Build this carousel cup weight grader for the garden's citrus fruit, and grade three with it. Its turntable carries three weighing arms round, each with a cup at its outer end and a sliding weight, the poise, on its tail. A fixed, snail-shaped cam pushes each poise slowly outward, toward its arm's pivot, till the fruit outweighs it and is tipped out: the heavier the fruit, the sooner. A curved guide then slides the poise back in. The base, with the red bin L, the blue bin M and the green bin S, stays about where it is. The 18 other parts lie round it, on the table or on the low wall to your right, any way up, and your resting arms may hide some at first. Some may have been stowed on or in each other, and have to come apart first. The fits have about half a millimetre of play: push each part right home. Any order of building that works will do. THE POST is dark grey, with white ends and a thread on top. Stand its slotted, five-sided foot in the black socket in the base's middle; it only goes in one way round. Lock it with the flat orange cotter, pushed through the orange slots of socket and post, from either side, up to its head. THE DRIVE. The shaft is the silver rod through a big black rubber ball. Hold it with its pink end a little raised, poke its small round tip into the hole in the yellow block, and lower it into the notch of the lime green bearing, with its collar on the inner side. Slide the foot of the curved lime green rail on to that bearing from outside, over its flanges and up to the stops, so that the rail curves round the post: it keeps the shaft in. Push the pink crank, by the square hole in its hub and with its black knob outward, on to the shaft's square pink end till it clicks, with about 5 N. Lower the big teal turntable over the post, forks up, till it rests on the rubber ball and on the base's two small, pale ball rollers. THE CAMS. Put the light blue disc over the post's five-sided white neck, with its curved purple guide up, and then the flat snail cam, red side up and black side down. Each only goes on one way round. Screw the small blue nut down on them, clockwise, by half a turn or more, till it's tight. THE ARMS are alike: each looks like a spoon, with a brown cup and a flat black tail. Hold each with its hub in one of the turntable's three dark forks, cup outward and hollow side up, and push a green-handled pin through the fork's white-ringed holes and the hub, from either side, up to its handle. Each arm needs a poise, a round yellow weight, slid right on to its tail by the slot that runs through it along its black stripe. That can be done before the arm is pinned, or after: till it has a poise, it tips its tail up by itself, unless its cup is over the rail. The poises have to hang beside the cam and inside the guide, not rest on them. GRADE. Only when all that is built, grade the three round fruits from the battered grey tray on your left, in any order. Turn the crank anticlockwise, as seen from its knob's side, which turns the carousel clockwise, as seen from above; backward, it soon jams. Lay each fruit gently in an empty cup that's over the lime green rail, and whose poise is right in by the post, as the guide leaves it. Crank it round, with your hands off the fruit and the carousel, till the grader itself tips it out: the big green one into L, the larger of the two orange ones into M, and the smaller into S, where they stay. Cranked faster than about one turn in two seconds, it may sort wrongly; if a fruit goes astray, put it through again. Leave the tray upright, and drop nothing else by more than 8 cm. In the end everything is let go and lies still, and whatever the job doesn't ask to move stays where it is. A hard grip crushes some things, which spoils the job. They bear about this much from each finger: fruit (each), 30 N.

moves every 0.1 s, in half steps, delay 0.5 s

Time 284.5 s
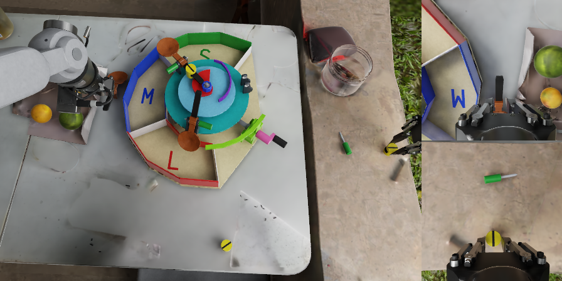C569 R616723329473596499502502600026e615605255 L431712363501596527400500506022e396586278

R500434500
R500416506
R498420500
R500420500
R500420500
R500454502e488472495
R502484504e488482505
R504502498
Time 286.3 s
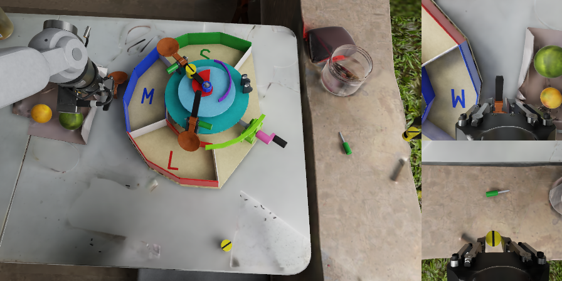C569 R615697330476597498499502600026e612594250 L431712363501596527400500506022e396586278

R217458558533418450490e370468576
R198468527536418462490e369480565
R208476493535422472490e377490552
R235484465533428484490e392496541
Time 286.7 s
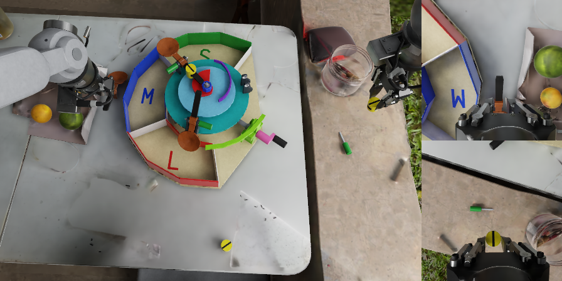C569 R587687346511599500466504594026e597585263 L431712363501596527400500506022e396586278

R290492451524444493490e419500526
R376498462512466497490e451502516
R453500482504488498490e482502507
R492500498
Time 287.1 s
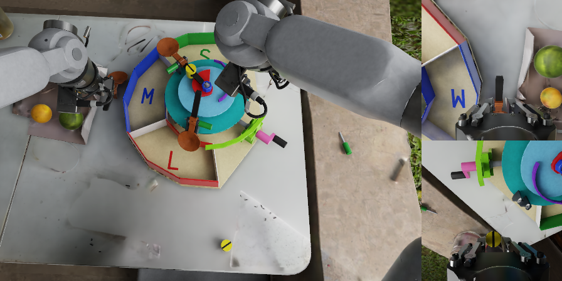C569 R530677358534586539422503562026e571578277 L431712363501596527400500506022e396586278

hold
hold
hold
hold
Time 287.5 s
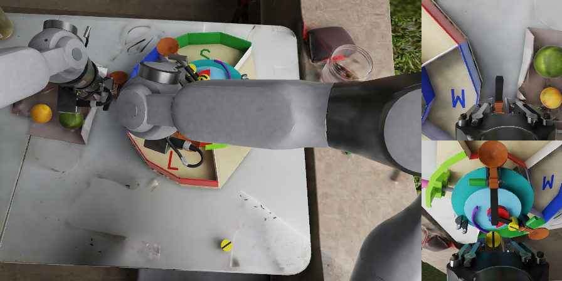C569 R494675351521577561406500533026e556578283 L431712363501596527400500506022e396586278

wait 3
R500502498
R498506494498504500490
R498508492496506500490
R496504496
hold
R498504498
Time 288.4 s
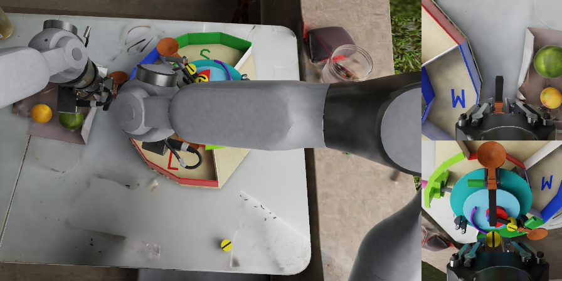C569 R494676351522576561406500533026e555578283 L431712363501596527400500506022e396586278

R498508496
R498510494
R500508494
R500510492
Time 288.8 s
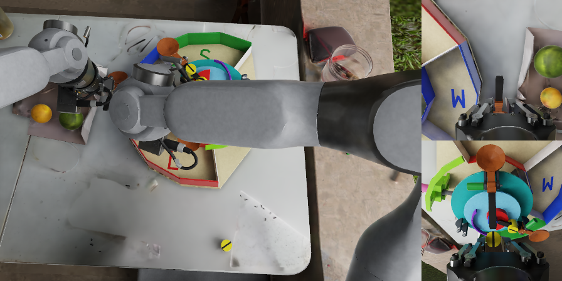C569 R493676351523577559406501535026e554579284 L431712363501596527400500506022e396586278

R498510492
R498512492
R498510494
R500510494
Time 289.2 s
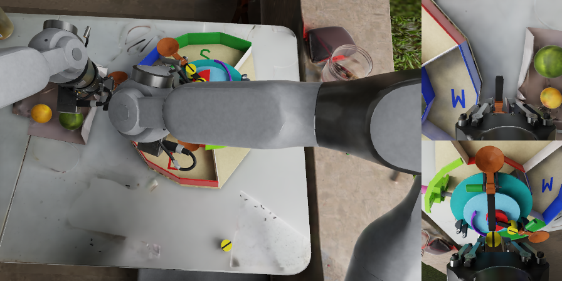C569 R493677350523577559407501536026e553579284 L431712363501596527400500506022e396586278

R500510494
R498510494
R498508494
R498508494
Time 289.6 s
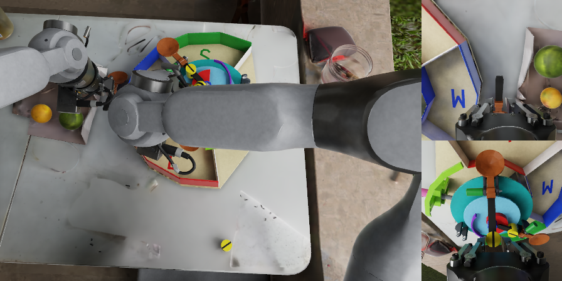C569 R493679349523577559407501536026e553579284 L431712363501596527400500506022e396586278

R498510494
R498512492
R500510494
R500510494
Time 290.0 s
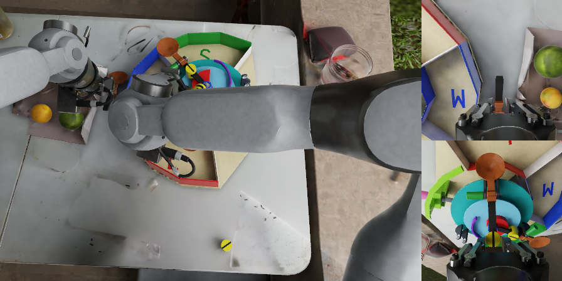C569 R492680348523577559407501536026e552580285 L431712363501596527400500506022e396586278

R498512492
R498512492
R498510492
R500510492
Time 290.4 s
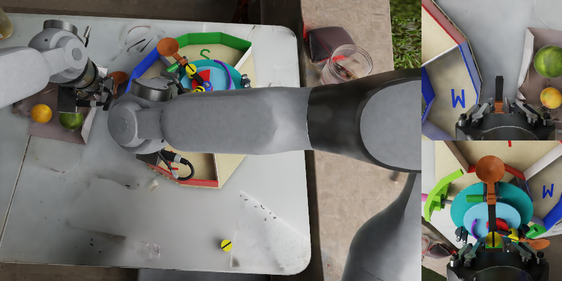C569 R492681347523577559407501536026e552580285 L431712363501596527400500506022e396586278

R498512492
R498512492
R498510492
R500510492
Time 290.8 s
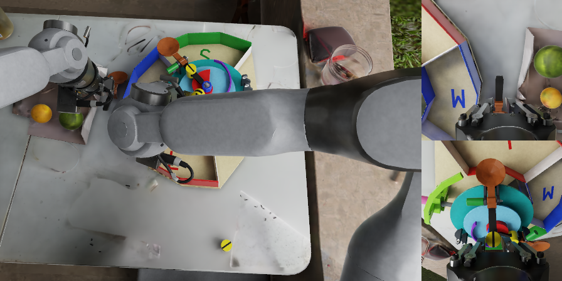C569 R492683346523577559407501536026e551581285 L431712363501596527400500506022e396586278

R500512492
R499514490
R498512492
R498510492
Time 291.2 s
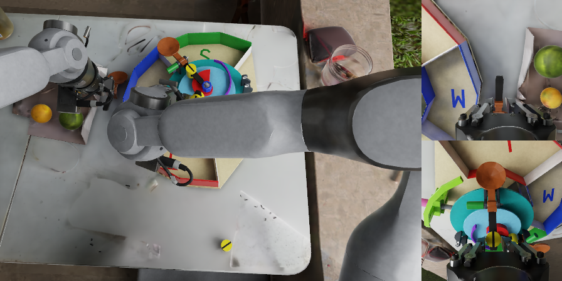C569 R491684346523577559407501536026e551581286 L431712363501596527400500506022e396586278

R500510492
R500510494
R500508494
R500504496
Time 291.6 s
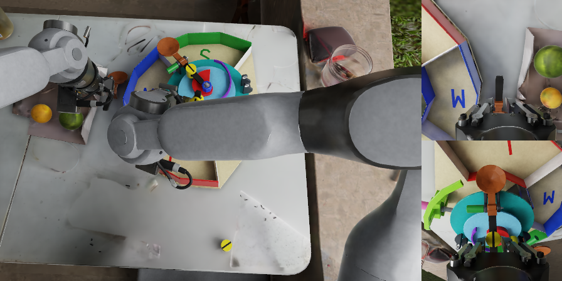C569 R491686345523577559407501536026e550581286 L431712363501596527400500506022e396586278

hold
hold
hold
hold
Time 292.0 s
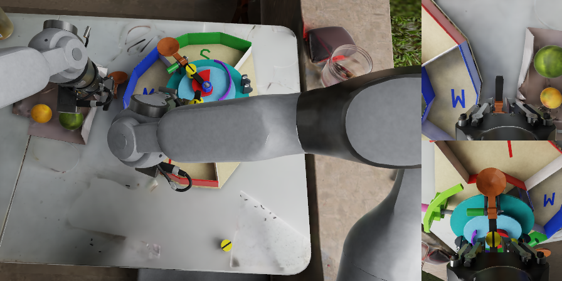C569 R491687344523577559407501536026e550582287 L431712363501596527400500506022e396586278

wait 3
R502506504486498505490
R502512508471498511490
R505510514469500514490
R501506516473500515490
R501502514484502509490
R501502514484502509490
R501506510476502509490
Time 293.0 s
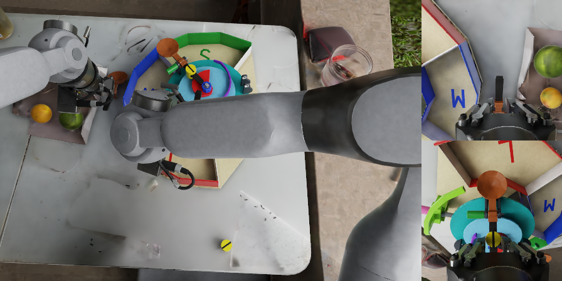C569 R491688343521582553406502534026e552583287 L431712363501596527400500506022e396586278

R507504514478504509490
R503502514482502509490
R503502512482502509490e504508504
R503504512482504509490e498506504
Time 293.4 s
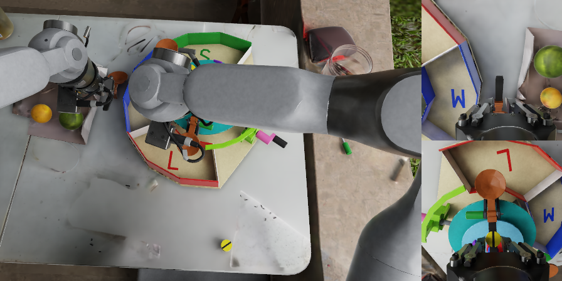C569 R491690345515591540406501533026e560588289 L431712363501596527400500506022e396586278

R505502514486502505490
R505504512486502505490
R504506508482502507490
R502506508480502507490
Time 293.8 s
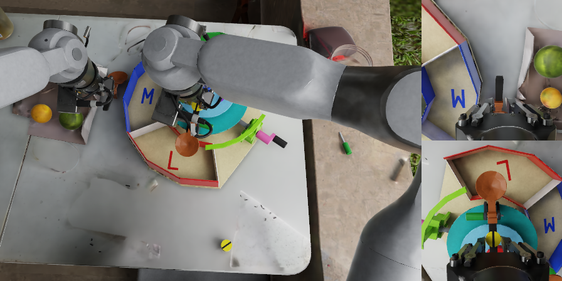C569 R492692345509597524405501532026e563592291 L431712363501596527400500506022e396586278

R501504510486502505490e488506505
R501504510486502507490e484502505
R503504510484502507490
R507508512482504507490
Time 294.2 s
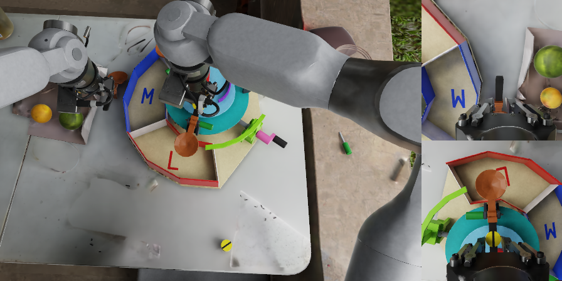C569 R492694346503600509405500533026e562595292 L431712363501596527400500506022e396586278

R504508508484502505490
R502502508494502502490e488502503
R502498508e492492498
R504498506
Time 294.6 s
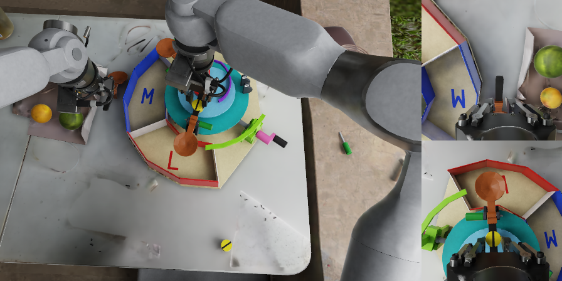C569 R491695346498600495405500533026e560598294 L431712363501596527400500506022e396586278

R504500504
R504498504
R504498504
R502498504
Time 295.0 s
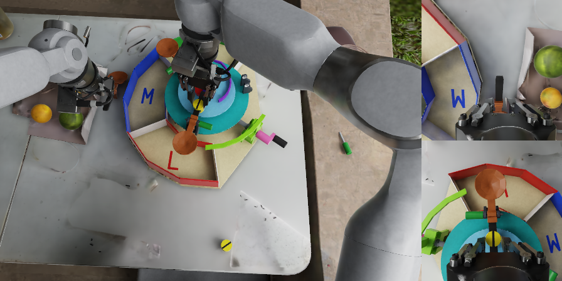C569 R492696346495599487406500534026e558601296 L431712363501596527400500506022e396586278

hold
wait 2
R500500498500500500514
R500500498500500500508
R500500500500500500506
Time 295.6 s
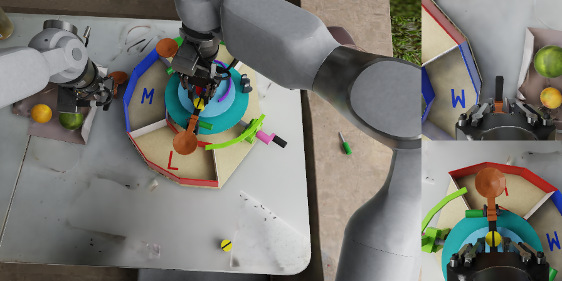C569 R492696347496599487406500534026e558601296 L431712363501596527400500506022e396586278

hold
hold
hold
R502476504
R502450508
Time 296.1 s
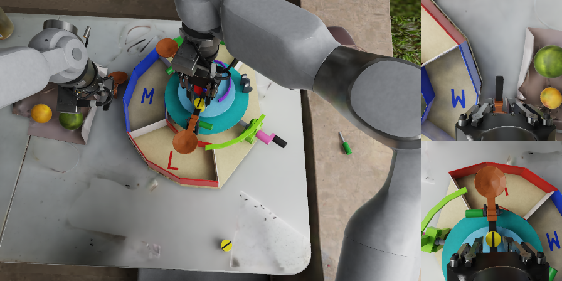C569 R492696347496599487406500534034e558601296 L431712363501596527400500506022e396586278

R497422510
R496414504
R496412504e483450477
R496414504e466432468
R502448506
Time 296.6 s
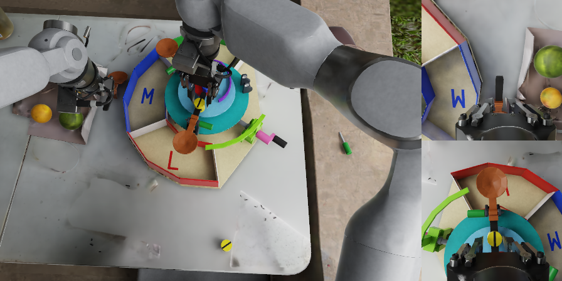C569 R493695347496599486406501534034e558600296 L431712363501596527400500506022e396586278

R504482506
hold
hold
hold
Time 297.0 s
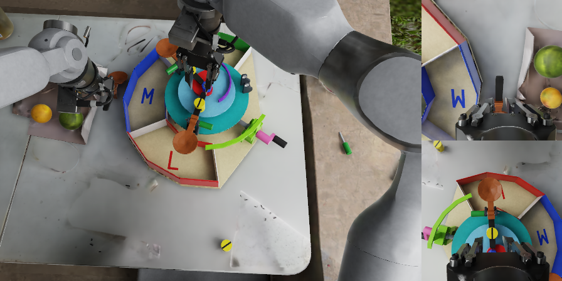C569 R492676347495599486406500534034e556592292 L431712363501596527400500506022e396586278

R506502498496506504500e510502501
R524504495489526513500e542506494
R550506497483552525500e585510486
R568508497476570533500e615516474
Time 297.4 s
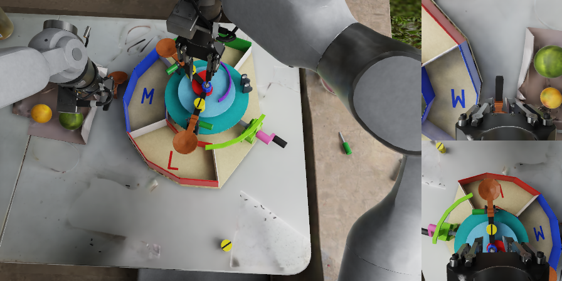C569 R492672348496599488406500534034e555587290 L431712363501596527400500506022e396586278

R578508498470578535500e626524464
R582510500468580534500e624530456
R580512500470574531500e611530452
R566512497475558523500e586526454
R540508496483534515500e551518473
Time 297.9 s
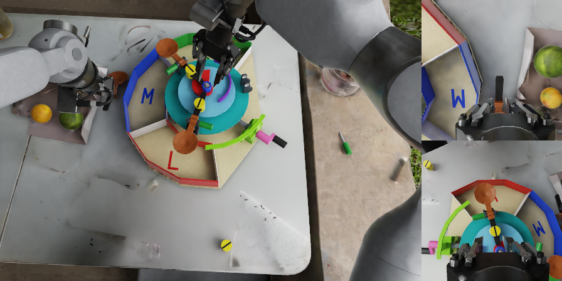C569 R498672347478596482419492558034e565589287 L431712363501596527400500506022e396586278

R514504497494512506500e519508489
hold
hold
hold
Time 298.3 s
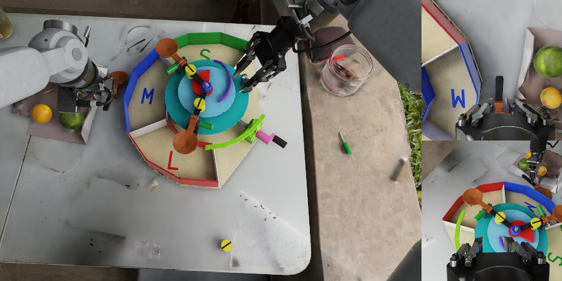C569 R513673348448584483460494591034e587594280 L431712363501596527400500506022e396586278

hold
R504508500496508504500e510508497
R522532499487528511500e537528484
R548568494473550517500e568554463
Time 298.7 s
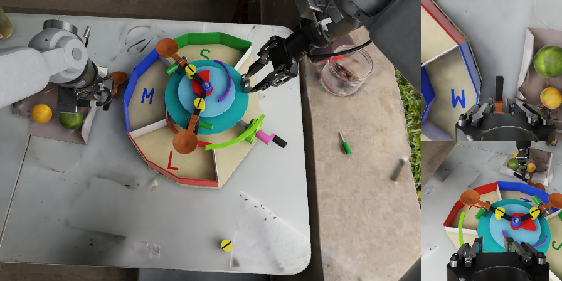C569 R518674347441579485474499597034e595597276 L431712363501596527400500506022e396586278

R575604480461566518500e587572446
R588626462453574518500e592580427
R595638441449572513500e586580414
R586632424452564508500e571570411
R566606421458548506500e552552423
R535562442474528505500e528530451
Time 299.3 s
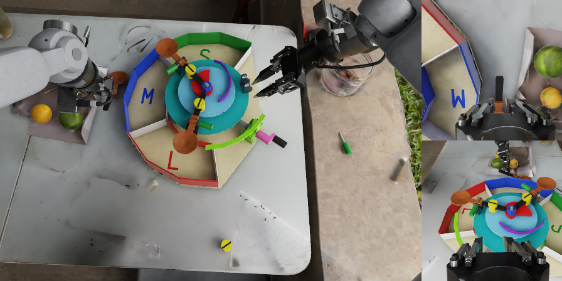C569 R525683348431572494501510599034e603603270 L431712363501596527400500506022e396586278

R511524475490510501500e511510479
R498502494
hold
hold
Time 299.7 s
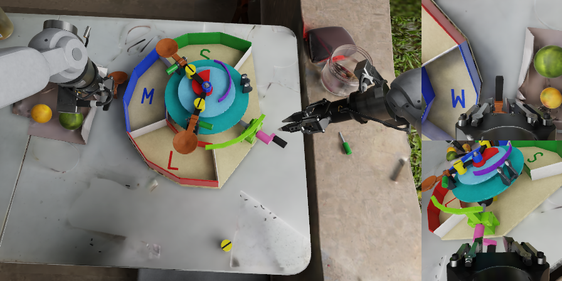C569 R544710337426567507546543578034e619618255 L431712363501596527400500506022e396586278

hold
hold
R498504500
R494506502
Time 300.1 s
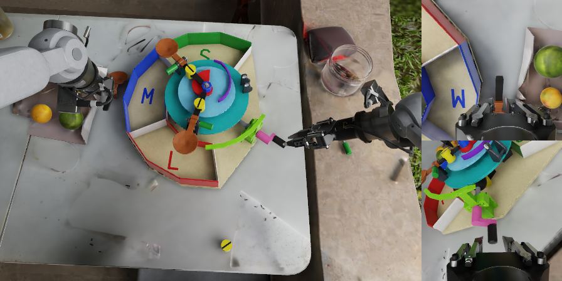C569 R547715332426566508551549570034e622621250 L431712363501596527400500506022e396586278

R492508502
R492506502
R492506502
R490506501
R490506501e494488510
R492506500e494488510
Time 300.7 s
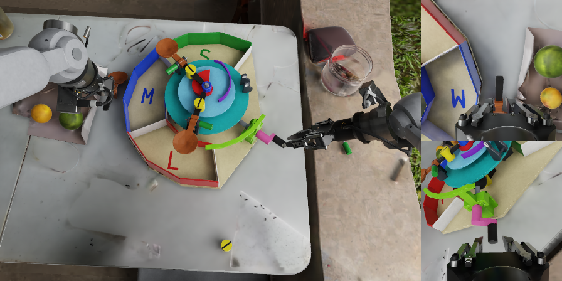C569 R546716332426567507551550570034e622621250 L431712363501596527400500506022e396586278

R494506500
R492506500
R490506499
R492506500
